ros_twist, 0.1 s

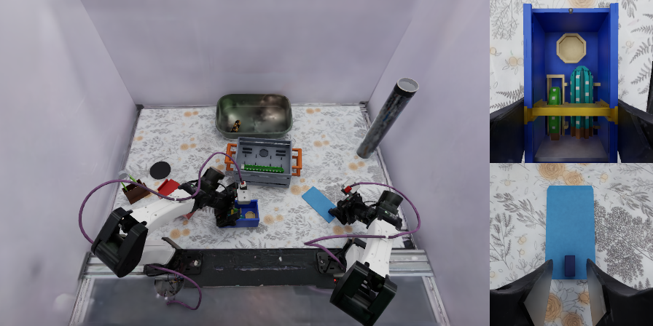R 183 -286 69, 65 53 -54, 63 -78 0, 40. L 170 90 55, 1 -69 -73, -100 -7 5, 82. Camera -196 38 975, 54 1 -84, 0 -100 -1

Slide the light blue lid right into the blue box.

right_twist: {linear: {x: 0.000, y: 0.000, z: 0.000}, angular: {x: 0.00, y: 0.00, z: 0.00}}
right_gripper: {position: 0.041}
left_twist: {linear: {x: -0.004, y: 0.002, z: -0.034}, angular: {x: 0.02, y: 0.02, z: -0.04}}
left_gripper: {position: 0.060}
